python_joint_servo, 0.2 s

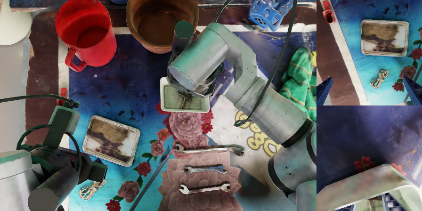R joints -66 -31 54 -65 -65 87 -22, 418 -140 25, -2 -4 -100, -42 -91 4, 36. L joints -54 54 -36 -139 72 109 26, 277 142 186, 19 -6 -98, -33 -94 0, 103. Camera 302 -20 848, 10 -4 -99, -8 -100 4
right.servo_j([-1.156, -0.543, 0.944, -1.135, -1.132, 1.525, -0.387])
right.gripper.move(0.036)
left.servo_j([-0.937, 0.948, -0.624, -2.419, 1.252, 1.895, 0.446])
left.gripper.move(0.103)

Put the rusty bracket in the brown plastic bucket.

right.servo_j([-1.145, -0.533, 0.953, -1.115, -1.122, 1.507, -0.396])
right.gripper.move(0.035)
